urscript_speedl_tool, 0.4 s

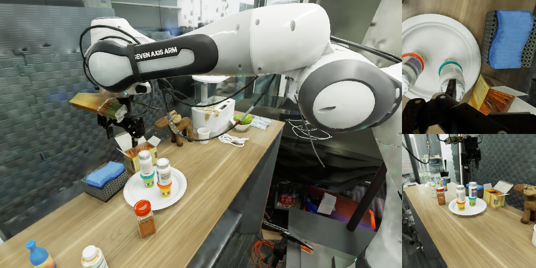R -246 336 537, -11 99 4, -94 -12 33, 82. Camera 530, 0 49 87, 100 0 0

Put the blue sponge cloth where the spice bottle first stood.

speedl(in_tool([0.047, 0.057, 0.087, -0.16, -0.02, 0.34]), a=5)
rq_move(0)
